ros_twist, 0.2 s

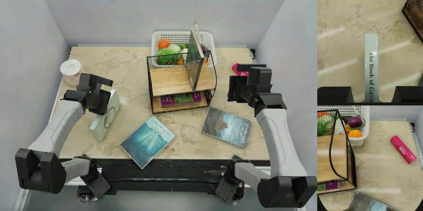R 293 -303 222, 73 1 -68, 1 -100 1, 55. L 255 263 131, 46 -16 -87, -32 -95 0, 16. Camera -158 14 939, 49 0 -87, 1 -100 1

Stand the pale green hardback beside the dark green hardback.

right_twist: {linear: {x: 0.000, y: 0.000, z: 0.000}, angular: {x: 0.00, y: 0.00, z: 0.00}}
right_gripper: {position: 0.060}
left_twist: {linear: {x: 0.005, y: 0.002, z: 0.000}, angular: {x: 0.05, y: -0.05, z: 0.03}}
left_gripper: {position: 0.000}
